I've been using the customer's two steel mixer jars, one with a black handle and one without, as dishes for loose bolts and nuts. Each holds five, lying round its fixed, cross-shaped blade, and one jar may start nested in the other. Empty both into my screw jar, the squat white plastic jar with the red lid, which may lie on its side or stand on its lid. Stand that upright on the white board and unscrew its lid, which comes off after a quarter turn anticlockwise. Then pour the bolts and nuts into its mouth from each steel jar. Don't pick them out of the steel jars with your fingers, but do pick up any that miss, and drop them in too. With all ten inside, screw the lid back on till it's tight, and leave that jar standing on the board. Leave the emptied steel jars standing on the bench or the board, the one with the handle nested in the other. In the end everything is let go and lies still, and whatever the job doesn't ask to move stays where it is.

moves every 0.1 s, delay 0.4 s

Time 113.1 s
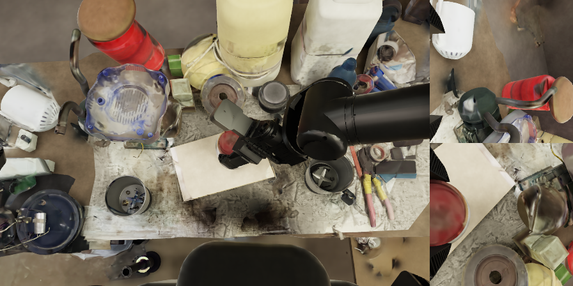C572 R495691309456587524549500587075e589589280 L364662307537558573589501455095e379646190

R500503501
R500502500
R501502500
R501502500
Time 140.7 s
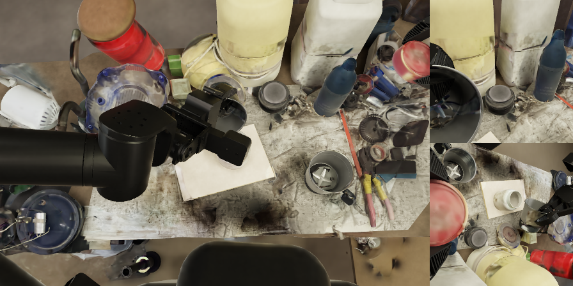C572 R577634327432573495492499600075e628607246 L499661331543561566473579445011e402586267

L506503486516510501490
L506502485516511500490
L503502485516510500490
L503502484515510499490
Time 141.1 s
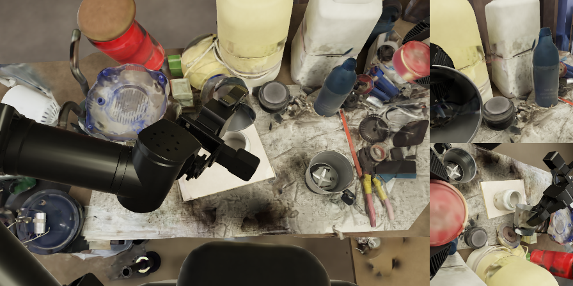C572 R577634327432573495492499600075e628607246 L505663331548546574465588468011e410588274

L502501484515510498490
L500501485515510498490
L498501486514509498490
L497501487513508497490
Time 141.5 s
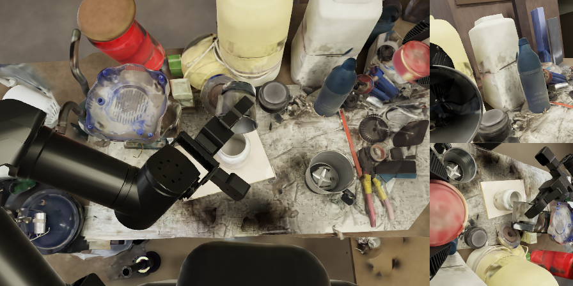C572 R577634327432573495492499600075e628607246 L508662325560527575463593496011e412591276

L497501487512508497490
L496502488512508497490
L495501488513508496490
L495501488513507496490
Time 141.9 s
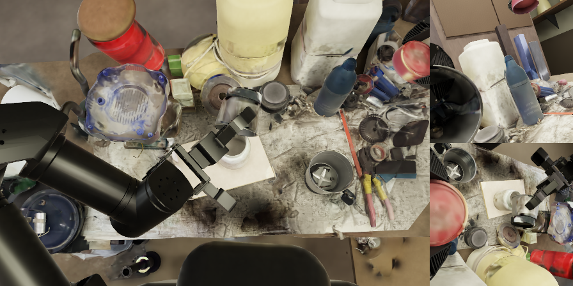C572 R577634327432573495492499600075e628607246 L509661319572509569468593521011e414595279

L495502490511506496490
L495502491509506496490
L495502493508505497490
L497501497505502498490
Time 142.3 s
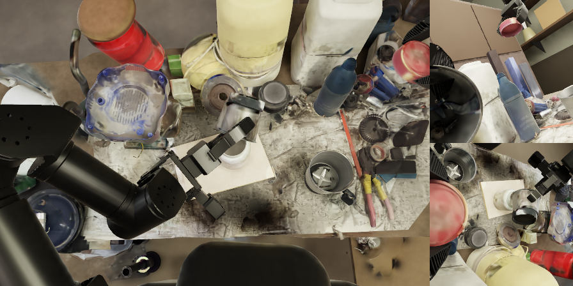C572 R577634327432573495492499600075e628607246 L508660313580492560478589541011e415600281

L498501497504502498490
L498499495506503498490
L496500495506503498490
L496500495506503497490
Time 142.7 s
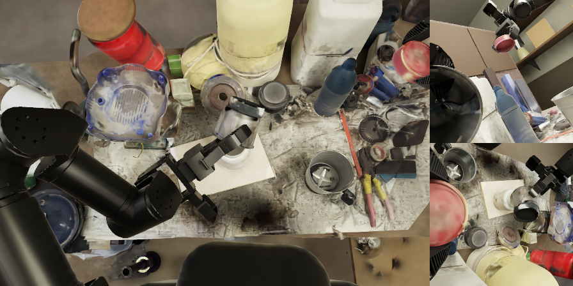C572 R577634327432573495492499600075e628607246 L506661309583481553486584552011e415606282

L497500496505503498490e492512497
L498501498503501499490e493508497
L497502501
hold
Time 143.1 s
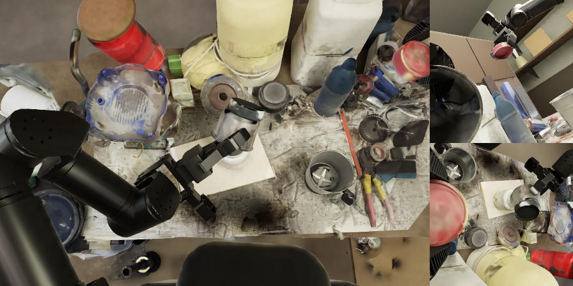C572 R577634327432573495492499600075e628607246 L506661307584475548491581558011e414609282

hold
L500498500
hold
hold
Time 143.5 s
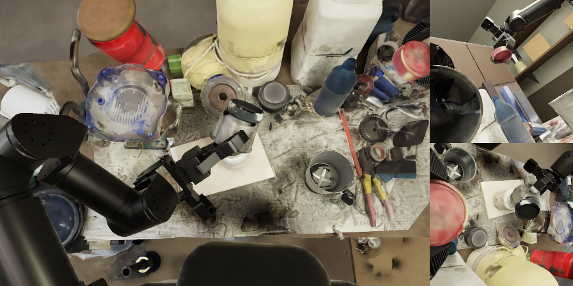C572 R577634327432573495492499600075e628607246 L505661307585473546493579560011e412612282

hold
L502498507494496503490
L504497514487492506490
L506494514485491506490
L506493514485491506490
L506493514485491505490
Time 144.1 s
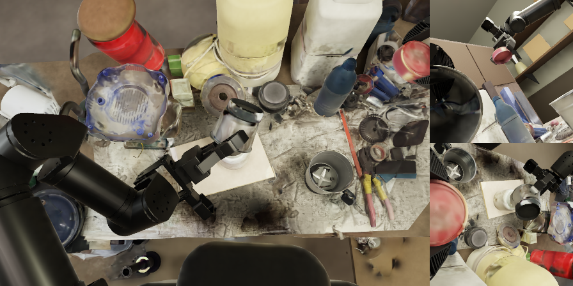C572 R577634327432573495492499600075e628607246 L505662308584476549490581558011e412610281

L506491514486491505490
L507490512485492504490
L509487510484493502490
L510484508484493501490
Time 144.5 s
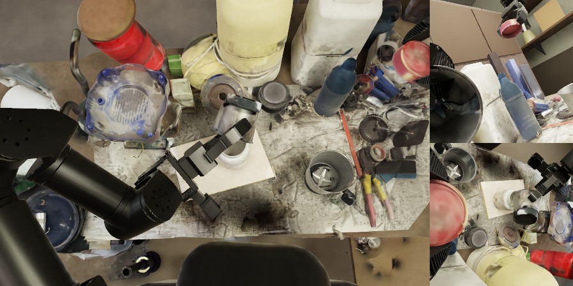C572 R577634327432573495492499600075e628607246 L507661314578494562476589538011e412602280

L511481506484494500490
L513479504484495498490
L513479504483495498490
L513482504483494497490
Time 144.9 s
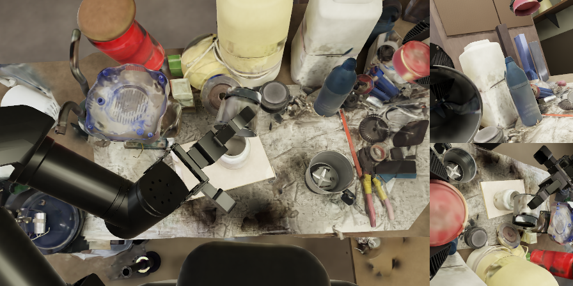C572 R577634327432573495492499600075e628607246 L509659319569515570467594512011e409593276

L513483504484494497490
L513490502483495497490
L513493503482495497490
L513499504482494497490
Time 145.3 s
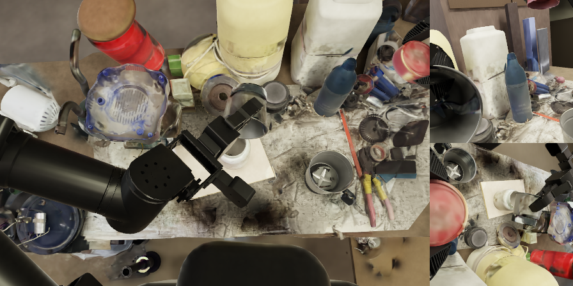C572 R577634327432573495492499600075e628607246 L513654321563534570468593484011e406589272

L514502504482494497490
L513507502481495498490
L513508503482495498490
L512512503482494497490
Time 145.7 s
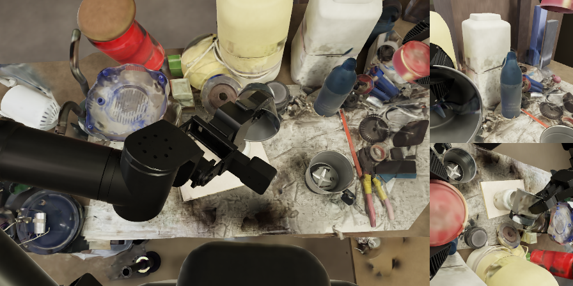C572 R577634327432573495492499600075e628607246 L517651322559549564473587458011e407588272

L512515502481494497490e513513512
L512519502481494498490
L513520502481494498490
L512525502481495498490
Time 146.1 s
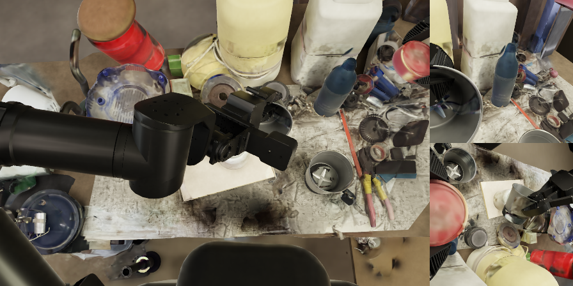C572 R577634327432573495492499600075e628607246 L522654323555563554480573435011e412590276

L512527503481494498490
L511532502481494498490
L512534501481494498490
L507523500488496498490
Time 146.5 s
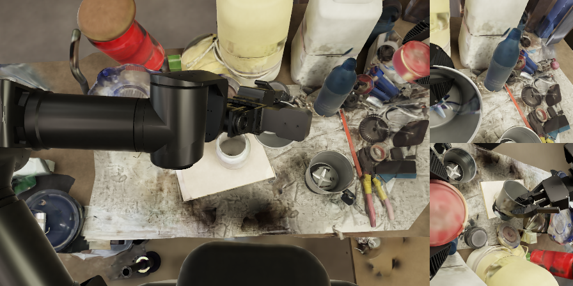C572 R577634327432573495492499600075e628607246 L527662324553575540488554417011e418595280

L506525500489497499490
L508531499486497498490
L507531499487496499490
L506531499487496499490
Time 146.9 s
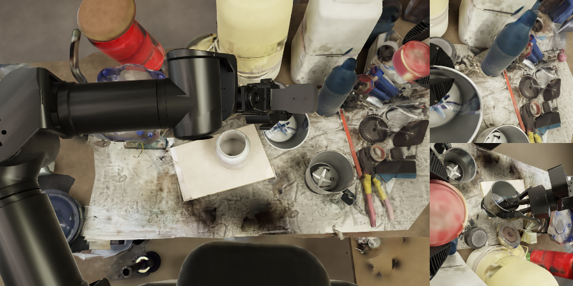C572 R577634327432573495492499600075e628607246 L531673325553581525496532405011e424602285

L508533499486496499490
L506533499487496499490
L505528498491498499490
L503524498495499499490
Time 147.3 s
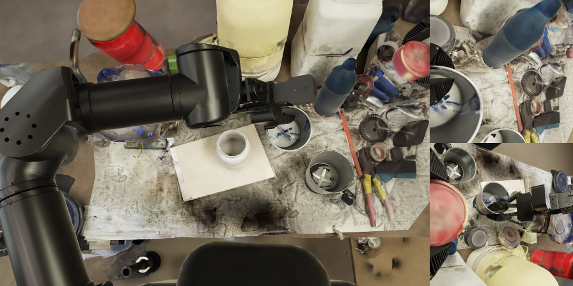C572 R577634327432573495492499600075e628607246 L534683325553583515501517401011e428608287

L502522498496499500490
L502518497496500500490
L502514498
L501512498498500500490e501513500
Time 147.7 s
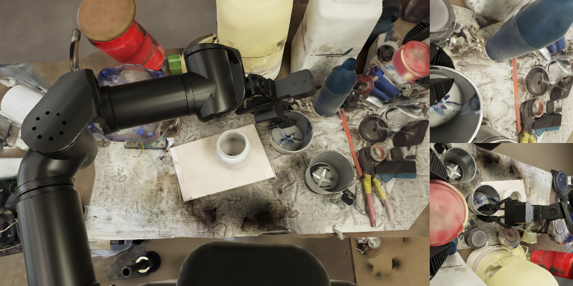C572 R577634327432573495492499600075e628607246 L536694326554584506506503400011e433615288

L501510497e500512500
L502507496497499499490
L502506497
L502506497
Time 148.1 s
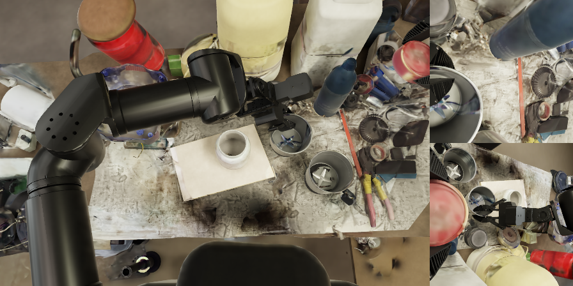C572 R577634327432573495492499600075e628607246 L537700326554584503506500400011e435619289

L502507497
L500507497
L499507496499501500535
L498507496499501501535
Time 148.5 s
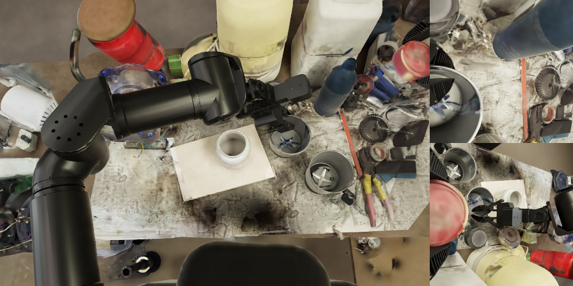C572 R577634327432573495492499600075e628607246 L537703326554584503508498400011e435622288

L498505495499500501530
L499503497499500500513
L500502497
L500502498
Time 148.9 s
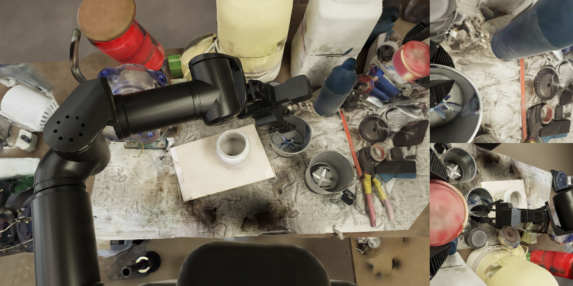C572 R577634327432573495492499600075e628607246 L537704326555584503507499400024e435623288

hold
hold
hold
hold
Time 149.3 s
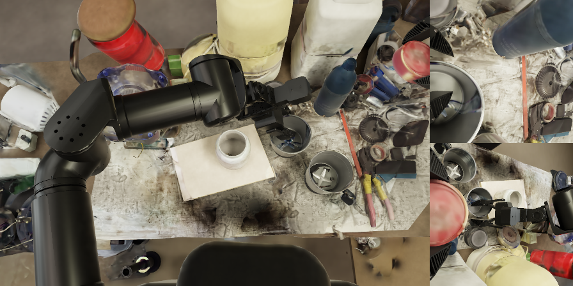C572 R577634327432573495492499600075e628607246 L537705325555584502507498400045e435623288

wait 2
L497478500
L493457500
L494441503
L495442501
L504458488501502499500
L513474476500503498500
L513487475500503498500
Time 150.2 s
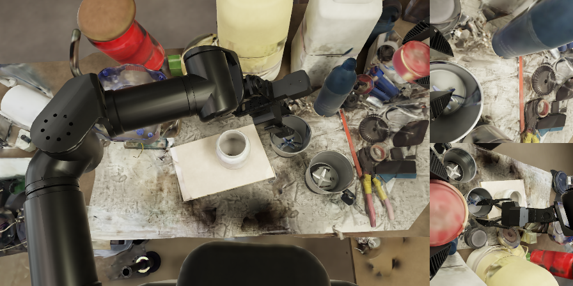C572 R577634327432573495492499600075e628607246 L535695325554584501508496400045e433618288

L515490476500503498500
L517492472499503498500
L518493470499503498500
L511496480
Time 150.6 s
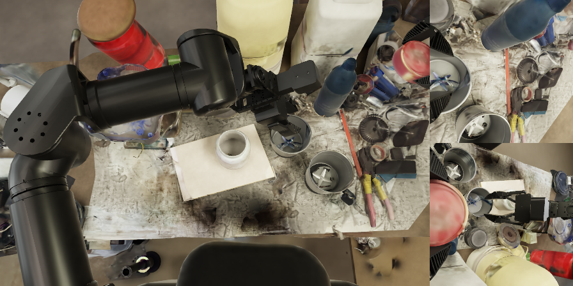C572 R577634327432573495492499600075e628607246 L537681319555583500505496400045e431611288

L509496484500502499500
L509496485
L510496484500502499500
L508496488
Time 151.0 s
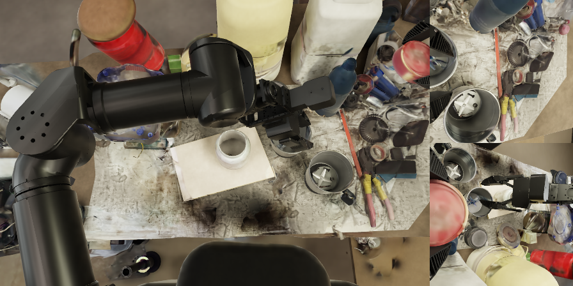C572 R577634327432573495492499600075e628607246 L543679309557582497502495400045e432611288

L506497490500502499500
L505497492
L505497493
L505497493
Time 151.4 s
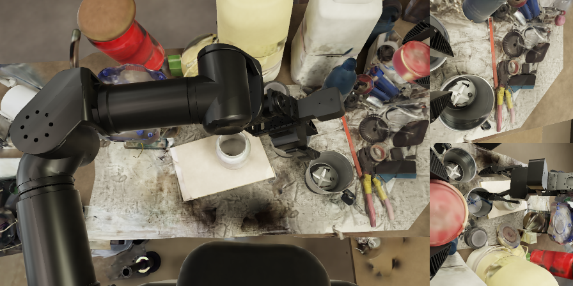C572 R577634327432573495492499600075e628607246 L546678303558582496501495400045e434611288

L504498493
L504498494
L503498495500501499500
L502498497
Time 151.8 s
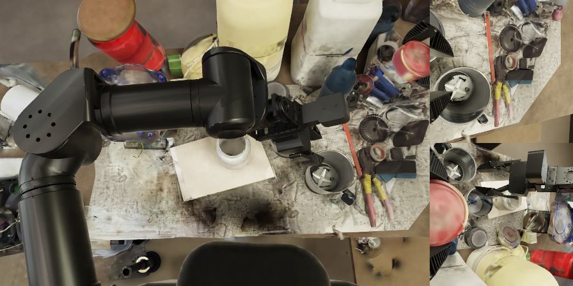C572 R577634327432573495492499600075e628607246 L547677300558581495499495400045e435611288

L501498499
L501498500
L501498500
hold
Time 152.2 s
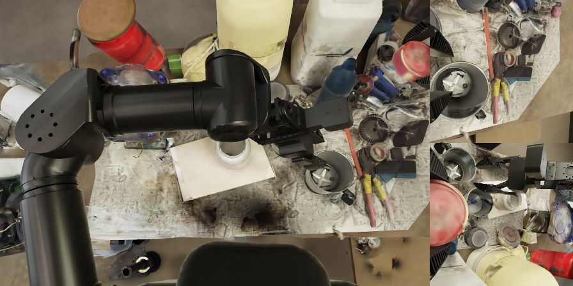C572 R577634327432573495492499600075e628607246 L548677298558581495499495400045e435611288

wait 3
L511510502
L521521505
L520524503
L514528503
L512533503
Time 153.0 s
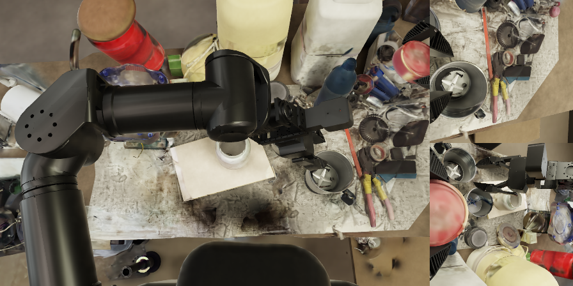C572 R577634327432573495492499600075e628607246 L550677299559581495498495400045e436612289

L506525500
L503524499
L504529500
L502529497
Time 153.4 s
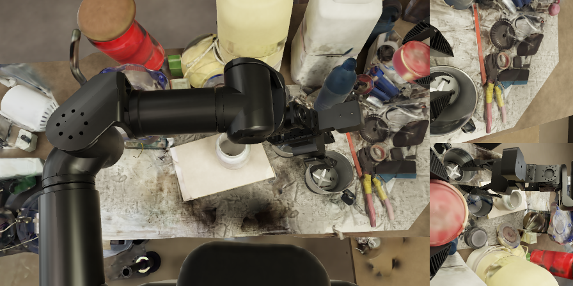C572 R577634327432573495492499600075e628607246 L557686300559580495498496400045e443617289

L502518498
L503511500
L502511500
L501508500499500500460e502509499
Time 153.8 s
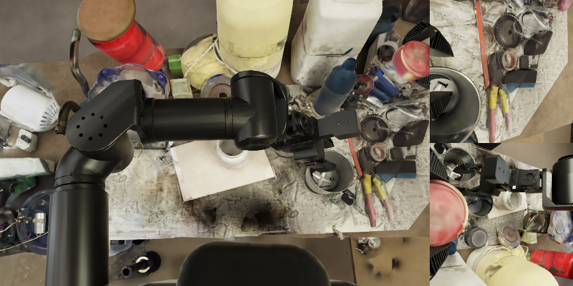C572 R577634327432573495492499600075e628607246 L559696300559581495498495400045e446622289

L500504500499500500460e500507499
L500501499499500500465
L499501501500500501484
L499501501500499501489
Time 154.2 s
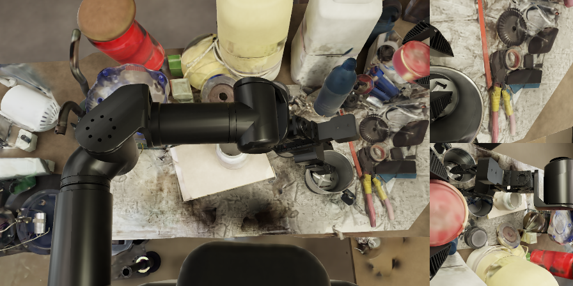C572 R577634327432573495492499600075e628607246 L560701300559581495498495400041e447625289

L499501501500499501489
L499501501500500500489
L499493501
L499485500
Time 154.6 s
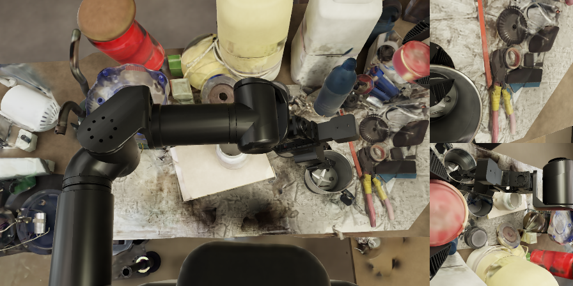C572 R577634327432573495492499600075e628607246 L560701300559580494498494400013e447627289

L501473500
L504464500
L504475501
L503488501
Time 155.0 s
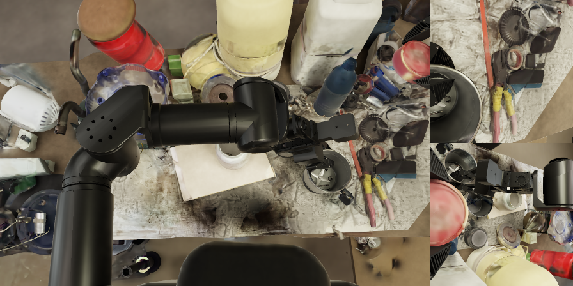C572 R577634327432573495492499600075e628607246 L559700300558581494498494400012e447626289

L501497499
L502497499
L502497499500500500490
L502497499500500500490
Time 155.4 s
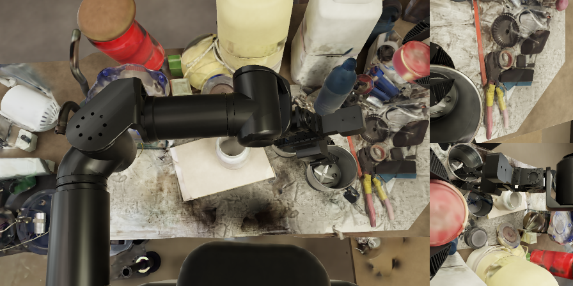C572 R577634327432573495492499600075e628607246 L560692300558581494498494400012e447621289

L502497500500500499490
L501498501
hold
hold
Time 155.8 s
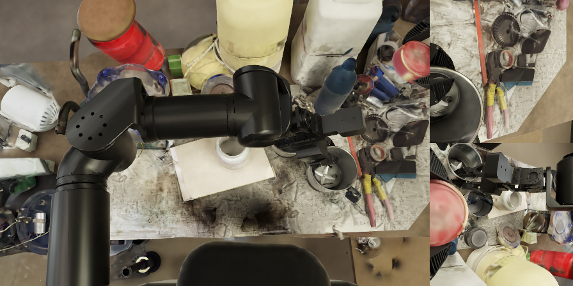C572 R577634327432573495492499600075e628607246 L560692300558581494498494400011e447621289

hold
L486483490504500496490
L471467482508500492490
L464459477509501490490
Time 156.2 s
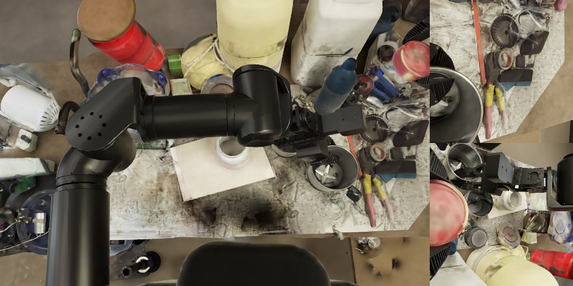C572 R577634327432573495492499600075e628607246 L560691300559581494498494400011e445621289

L465458476510501489490
L464458477510501489490
L464459477510501490490
L465461483511500490490
L466464489512499490490
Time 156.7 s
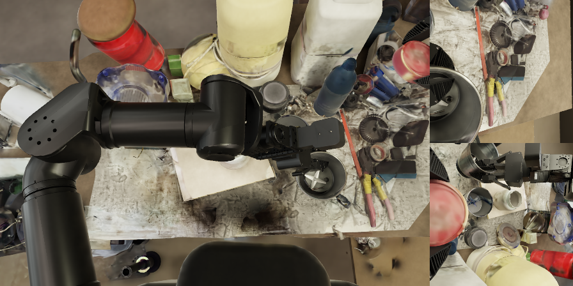C572 R577634327432573495492499600075e628607246 L549679294567574503499505400011e428620287

L468470504514497490490
L470475514514496490490
L473484522513494491490
L477491525512494493490
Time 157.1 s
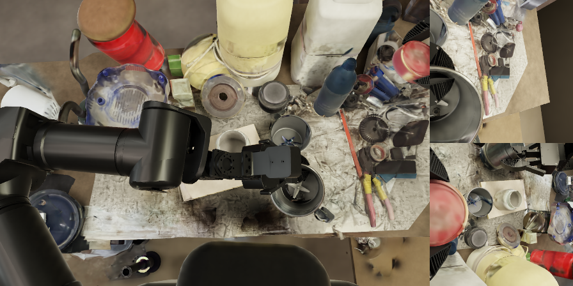C572 R577634327432573495492499600075e628607246 L534663287577562513500519402011e405618277

L483496521509495495490
L485500524508494496490
L486502529509494496490
L485504533509493497490
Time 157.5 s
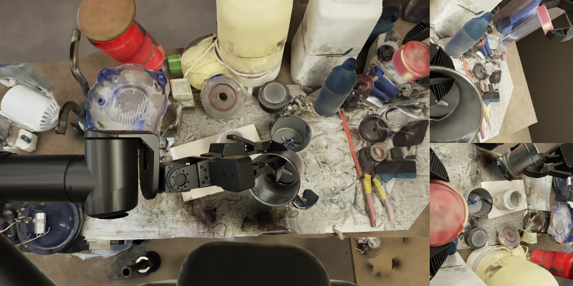C572 R577634327432573495492499600075e628607246 L522653294583547530511539408011e389620264

L485507533509492499490
L486508534509492499490
L486509534509492500490
L484512534509491502490
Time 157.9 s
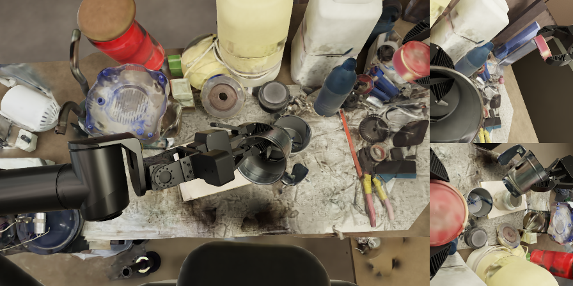C572 R577634327432573495492499600075e628607246 L516652305583537542520550416011e384623257

L484513532509491503490
L486513527508492504490
L485514526510492505490
L484515528513491506490
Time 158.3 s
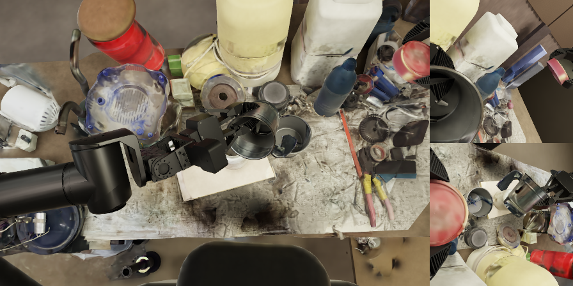C572 R577634327432573495492499600075e628607246 L511654319578530556529561427011e383626256

L489512518507494504490
L494508506509497501490
L494504504515497500490
L495508496516499500490e500508497
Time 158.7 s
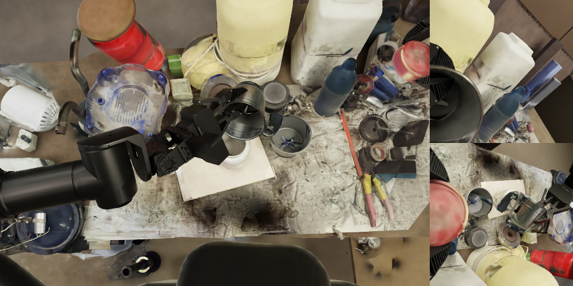C572 R577634327432573495492499600075e628607246 L504659331568525569533573441011e384629257

L499505489517502499490e499507496
L500502485518503498490
L498503485518503497490
L498502484518503497491
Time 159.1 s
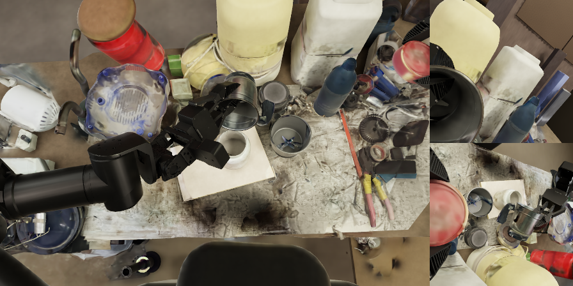C572 R577634327432573495492499600075e628607246 L501661334564513576534583457011e385632257

L498501484518502497491
L499500484517503497490
L499501484517503497491
L497500486516502496491
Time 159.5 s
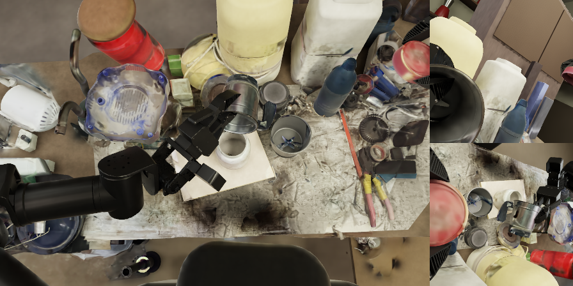C572 R577634327432573495492499600075e628607246 L501660329567490573536591479011e385635255

L497501485515503496491
L497500485515503497491
L497500486514502497491
L497500486513502496491
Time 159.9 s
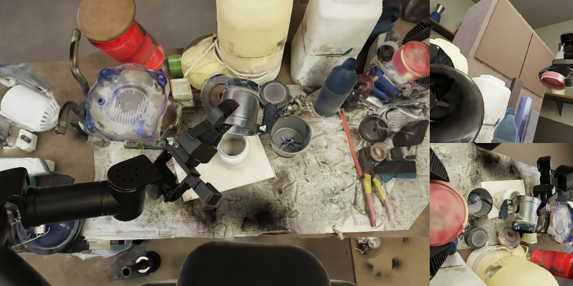C572 R577634327432573495492499600075e628607246 L501659322569468565540592502011e386639256

L498501488511502497491
L498502490509501498491
L498501494505500499491
L499501495504500499491
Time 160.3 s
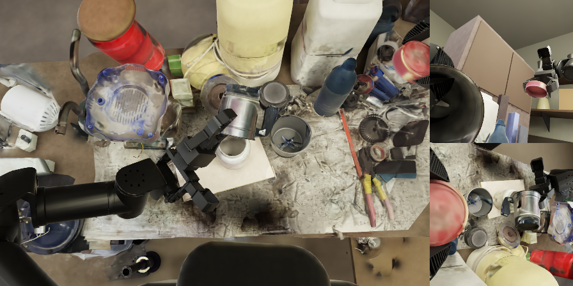C572 R577634327432573495492499600075e628607246 L500658317569452554545587520011e389642257

L498500494506501498491
L498501492507501498491
L498501493507501498491
L499500493506501498491
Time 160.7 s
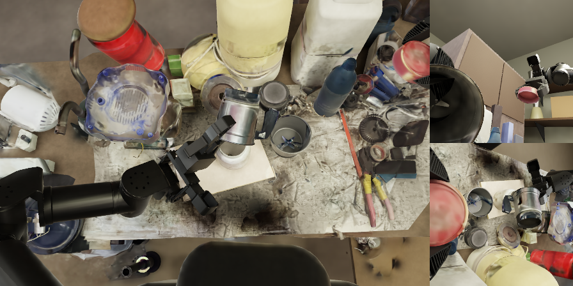C572 R577634327432573495492499600075e628607246 L499658313568444547548583528011e390645258

L499500496503501499491
L499501497
L499500498
hold
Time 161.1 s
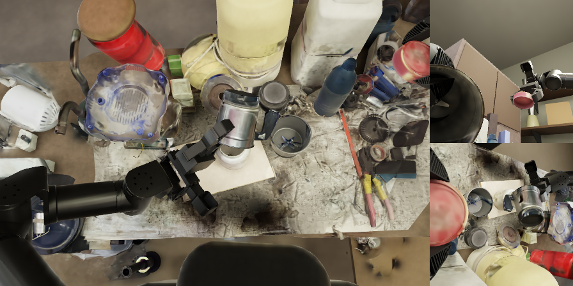C572 R577634327432573495492499600075e628607246 L498658311568439542550579534011e392646258

hold
hold
hold
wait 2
L502499507493498502491
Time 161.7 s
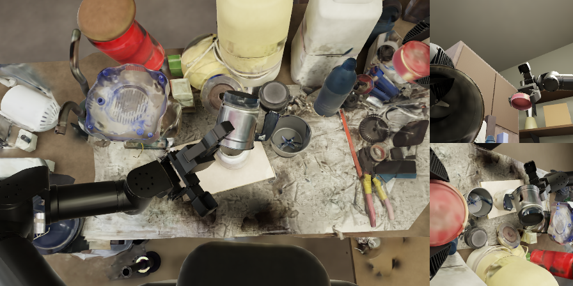C572 R577634327432573495492499600075e628607246 L498658310568438540551579535011e392646259

L503498515485497504491
L504494517483498504491
L504492516483498504491
L505492515483498504491
L506491513483498503491
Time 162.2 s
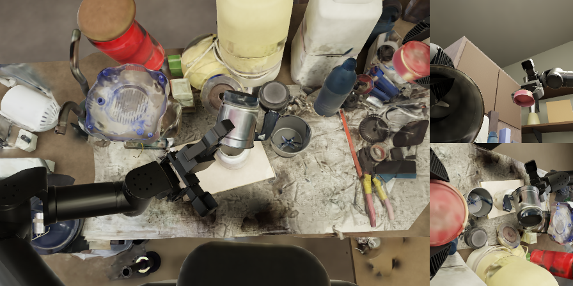C572 R577634327432573495492499600075e628607246 L499659313568443546548582530011e391645258

L508489511483499503491
L509489509483499504491
L511487506484500504491
L513486503484500503491
